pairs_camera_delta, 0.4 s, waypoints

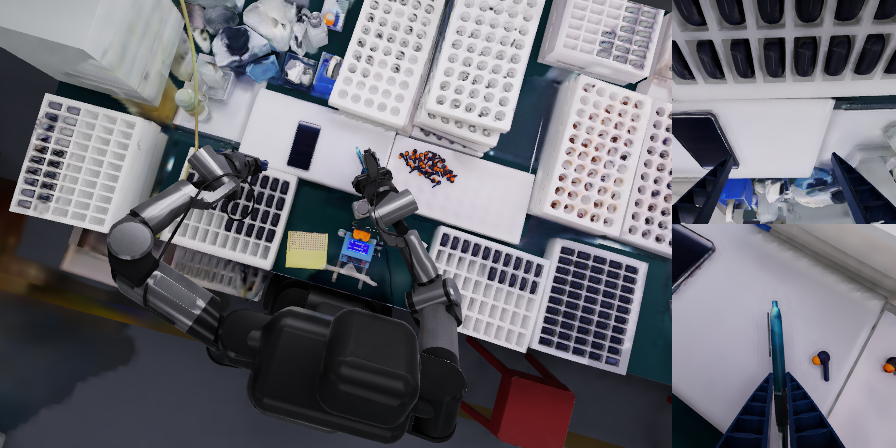R 99 -173 1212, -19 -51 84, 94 -33 1, 12. L -267 -208 1158, 9 -28 96, -96 -27 0, 89. Camera 1287, 1 -5 -100

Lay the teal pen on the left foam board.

R: position x=-19 y=-17 z=+15 rotation rx=-0.1 ry=-0.3 rz=+2.4 grip=-6 | L: position x=+0 y=+0 z=+0 rotation rx=+0.0 ry=+0.2 rz=-0.7 grip=+1
